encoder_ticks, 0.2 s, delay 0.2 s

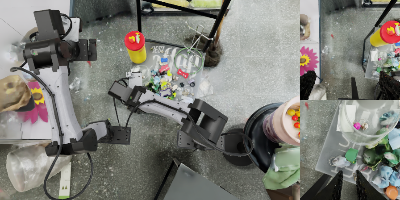R joints 66 98 62 -41 19 54, 189 83 74, 40 7 -92, 16 -99 0, 22. L joints 13 77 99 -84 5 10, 273 261 318, 46 2 -89, 3 -100 -1, 94. Camera -30 -17 982, 20 4 -98, 6 -100 -3
2803,3158,2758,1580,2268,2664,22,2196,2923,3172,1089,2106,2158,94

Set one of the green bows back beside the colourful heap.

2808,3176,2724,1631,2301,2696,21,2196,2923,3172,1089,2106,2158,94
